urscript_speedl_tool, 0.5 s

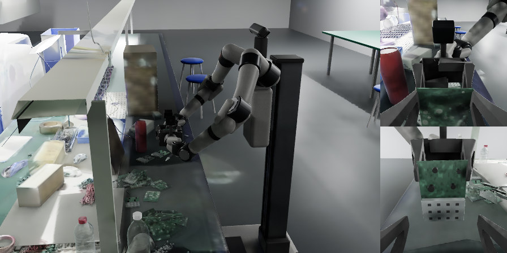R -99 714 1805, 10 1 -99, -99 -1 -11, 76. L -94 670 1762, -9 0 100, 100 1 9, 54. Camera 828, 0 34 94, 100 0 0

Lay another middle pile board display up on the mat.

speedl(in_tool([0.001, 0.004, 0.035, -0.02, 0.01, -0.02]), a=5) # right
rq_move(37) # right
speedl(in_tool([0.000, 0.001, -0.001, 0.00, 0.00, -0.01]), a=5) # left
rq_move(131) # left
